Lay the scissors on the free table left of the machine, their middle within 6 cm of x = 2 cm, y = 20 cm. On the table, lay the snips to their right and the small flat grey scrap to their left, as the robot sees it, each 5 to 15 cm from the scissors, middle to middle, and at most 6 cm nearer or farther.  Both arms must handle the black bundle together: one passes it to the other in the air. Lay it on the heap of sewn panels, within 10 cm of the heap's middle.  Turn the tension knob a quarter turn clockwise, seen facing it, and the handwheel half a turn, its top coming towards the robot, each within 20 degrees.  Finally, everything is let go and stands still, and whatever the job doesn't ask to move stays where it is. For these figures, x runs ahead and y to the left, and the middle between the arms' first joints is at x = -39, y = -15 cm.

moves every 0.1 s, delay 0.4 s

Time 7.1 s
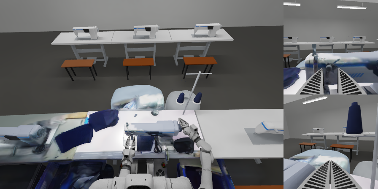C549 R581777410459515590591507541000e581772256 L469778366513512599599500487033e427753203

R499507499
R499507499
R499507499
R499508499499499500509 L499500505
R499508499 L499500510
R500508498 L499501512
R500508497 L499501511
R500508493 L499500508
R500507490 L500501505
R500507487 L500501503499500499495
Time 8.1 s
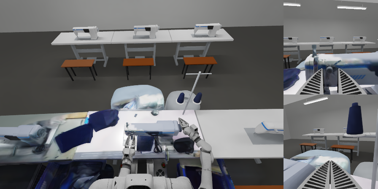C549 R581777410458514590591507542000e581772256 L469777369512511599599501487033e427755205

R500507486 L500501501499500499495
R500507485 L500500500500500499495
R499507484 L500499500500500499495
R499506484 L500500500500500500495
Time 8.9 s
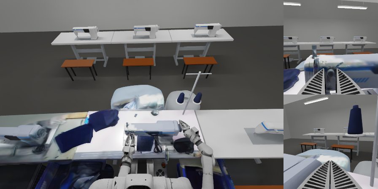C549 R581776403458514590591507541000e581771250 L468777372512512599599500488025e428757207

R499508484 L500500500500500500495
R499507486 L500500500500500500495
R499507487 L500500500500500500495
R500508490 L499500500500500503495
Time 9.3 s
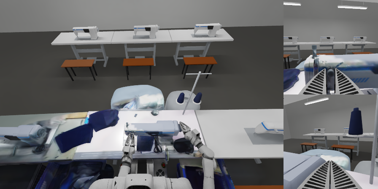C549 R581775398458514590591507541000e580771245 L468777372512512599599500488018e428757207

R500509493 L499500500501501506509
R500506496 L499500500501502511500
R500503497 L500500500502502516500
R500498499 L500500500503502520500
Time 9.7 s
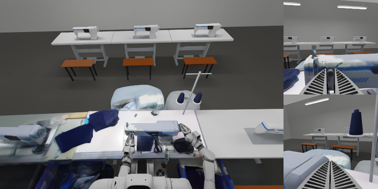C549 R581774394458514590591506541000e579770241 L469777372512512599599501487016e428757207

R500494501 L499500500503502523500
R500495512 L499500500503503523500
R500499522 L500500501503503523500
R499503531 L500500501503503523500
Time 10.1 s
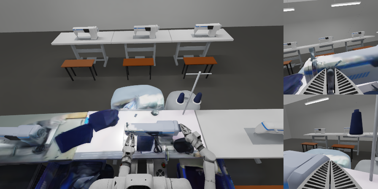C549 R581774393458515589591507541000e579770241 L469777372513512598597519485016e425758208

R501505536 L500500501503502522500
R502502525 L500500500502502514500
R502500520 L500500500502502515500
R500504521 L500500500502503521500
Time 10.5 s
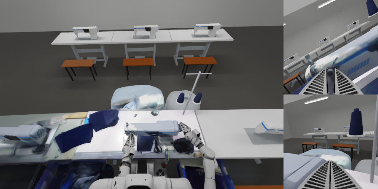C549 R580774398458516589591508542000e581770245 L469777372513512598584551483016e420759211

R501506513 L500500501503503523500
R501508504 L500500501503503524500
R499509499 L500500500503503524500
R498508499 L500500500503503523500
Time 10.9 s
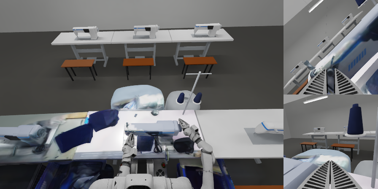C549 R581776408458516589591508542000e582771254 L469777372513512598567572482016e416761213

R498508497 L500500501503503523500
R499508496 L500500501503503524500
R498508493 L500500501503502521500
R498508490 L500500500503502517500
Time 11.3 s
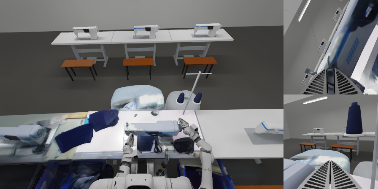C549 R581777411458515590591507541000e582772257 L469777372513513598538591483016e413762216

R499507487 L500500500502502512500
R499507485 L500500500501501509500
R499506484 L500500501501501505500
R499506484
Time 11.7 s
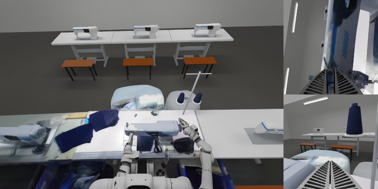C549 R581777410458514590591507541000e582772256 L469777372512513598510599486016e410763218

R499506484 L500500500500500501523
R499506484 L501500500500500500523
R499507484 L501500500500500500513
R499508484
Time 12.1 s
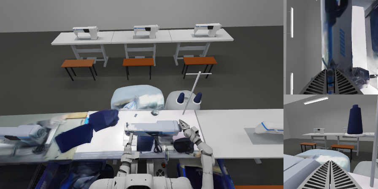C549 R581776405458514590591507541000e581771251 L469777372513512598497599488016e409763219

R499508484
R499507484
R499507486 L500500497
R499507488 L500500494
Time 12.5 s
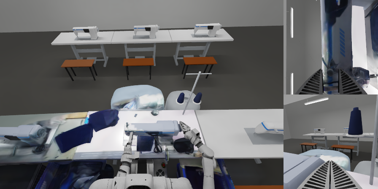C549 R581775399458514590591507541000e580771246 L469777372512512598497599488037e409763219

R499508490 L500500492
R499509492 L499499491
R499506495 L499499494
R499504497 L499499497
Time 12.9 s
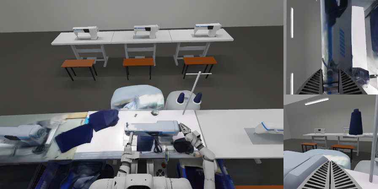C549 R581775395458514590591506541000e579770242 L469777371513512598497599488038e409762219

R499503498 L499498499
R499502499 L499498499
R499500500 L499498499
R499498500 L499498500
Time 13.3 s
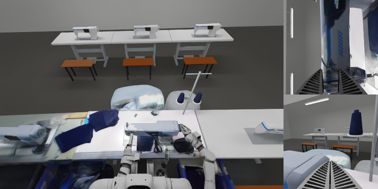C549 R581774393458514590591507541000e579770240 L469778369513513598497599488038e408761217

R500496500
R501495501
R501497501
R500498500
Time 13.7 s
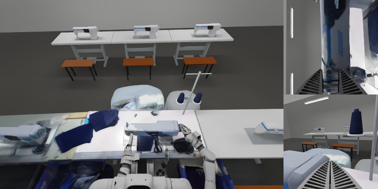C549 R581774393458516589591507541000e580769240 L469777369513513598497599488038e408761217

R500497500
R501498500
hold
hold
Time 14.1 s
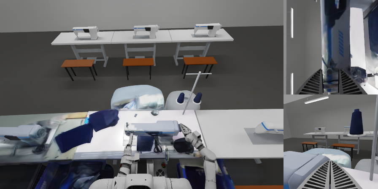C549 R581773393458516589591508542000e580769240 L469777369513512598497599488038e408761217

R505498489499497498514 L500502494497503499507
R509496478498495496508 L501504488495506497507
R510499470497493494513 L504507483492509496515
R510501466497491493510 L505509481491510496512
R509501472497492494506 L506507482493509497506
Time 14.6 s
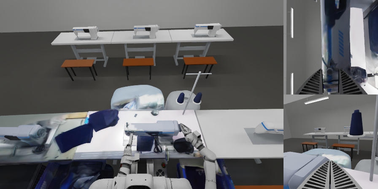C549 R581772392457516589590507542002e581768240 L469777368513513598497599487039e407760217

R507511478495490492516 L506508479491510497512
R506521479493487490516 L505510476489512495512
R506528486492486488523 L508510473488514494516
R504532492492486487516 L509511471488514495512
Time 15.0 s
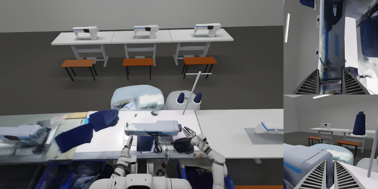C549 R586770381450522584586502551016e587763237 L468779363524521595500598478053e395751216

R501532495492486487522e530473518 L509510470488514495516
R501531496492486487516e530469520 L508512470487514494512
R500533493492485487522 L508512470488514494516
R502533493492485488516 L505513471488513495512
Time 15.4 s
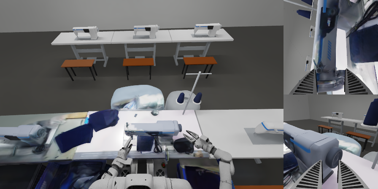C549 R588778374442535573577497563037e595757239 L468781357538531587502594466068e382738217

R503531496492486488521e521471529 L504511476490510496511
R504528497493486487515e520468529 L503508482493507497507
R504531494492485486522 L501506491496504499500
R504527496493487488516 L500504496
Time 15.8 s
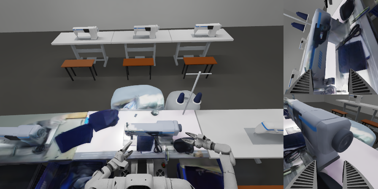C549 R588793370436556553561494579067e606746248 L470784345558540571501587450090e373721219

R504512501497491492508
R504509502498493493516
R503514499496493493515
R503511501497493494508
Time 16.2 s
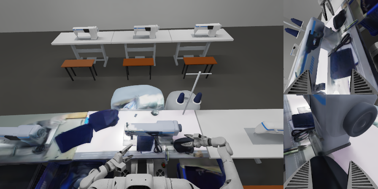C549 R589808367438571533543496590094e613737260 L471787340564544563499582443098e371716221

R504504505499494495500e498505515
R503501505500495496500e497508510
R500503503500497498509
R501505500499498498509
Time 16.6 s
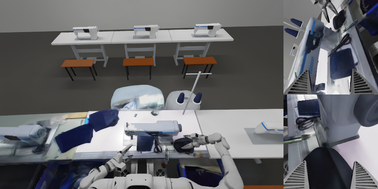C549 R589815366442579522534499594110e614733267 L471787340565544562499582443098e371716221

R500506499498498498505
R501506499498497498500
R501505500499497498500
R500504501500498498500
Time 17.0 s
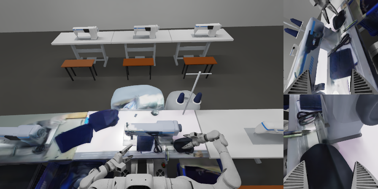C549 R590816367445581518528498596114e614735271 L471787340565544562499582443098e371716221

R500503499
R500503498
R500503499
R500503498
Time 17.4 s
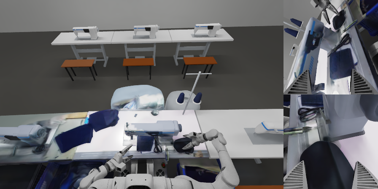C549 R591818366447583514525500597118e613736274 L471787340565544562499582443098e371716221

R500502498
R500502498
R500502499
hold
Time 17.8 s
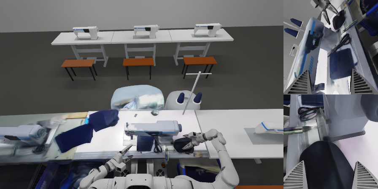C549 R591819367447584514525500597118e613736274 L471787340565544562499582443098e371716221

hold
hold
hold
R500502499
R499504499500499500500
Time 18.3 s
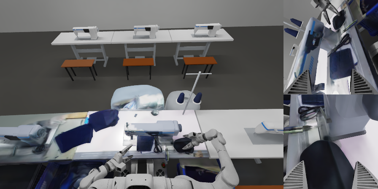C549 R591819366447584514524500597118e613736274 L471787340565544562499582443098e371716221

R499506499
R499502501
R500503500500499500500
R500504499
R499504500
R499503500
R499503500500499500500
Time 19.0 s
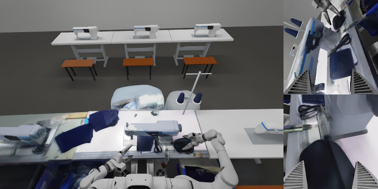C549 R590821366447584513523500597118e612738274 L471787340565544562499582443098e371716221

R500504501
R499504501e501498503
R500505500501499500500e501497502
R502504501
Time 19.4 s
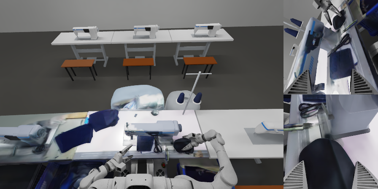C549 R590823365447584512523500597118e612739275 L471787340565544562499582443098e371716221

R502503501
R501504501
R500500500
hold
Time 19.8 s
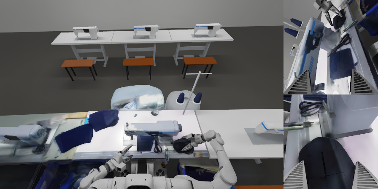C549 R590825365447584511521500598119e612739275 L471787340565544562499582443098e371716221

R501500500
R501499500
hold
R501499500500500500460
